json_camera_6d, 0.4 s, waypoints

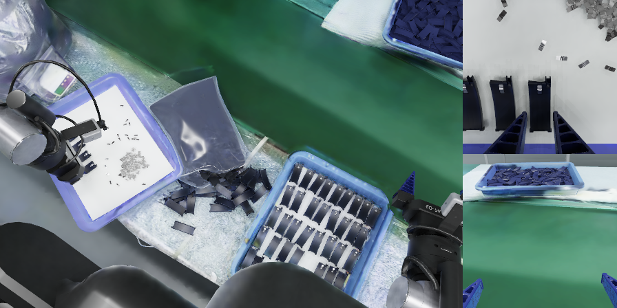R 440 65 811, 37 -74 56, 92 36 -14, 103. L -362 36 919, 13 25 96, 58 77 -28, 26. Camera 898, 0 -34 -94
{"right": {"position": [0.440, 0.065, 0.811], "rotation": [0.097, -0.568, -0.818, 0.924, 0.356, -0.138], "gripper": 0.103}, "left": {"position": [-0.362, 0.036, 0.919], "rotation": [0.806, -0.589, 0.051, 0.578, 0.767, -0.279], "gripper": 0.026}}

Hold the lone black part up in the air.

{"right": {"position": [0.440, 0.065, 0.811], "rotation": [0.097, -0.568, -0.818, 0.924, 0.356, -0.138], "gripper": 0.103}, "left": {"position": [-0.315, 0.041, 0.866], "rotation": [0.897, -0.442, -0.003, 0.420, 0.855, -0.305], "gripper": 0.025}}
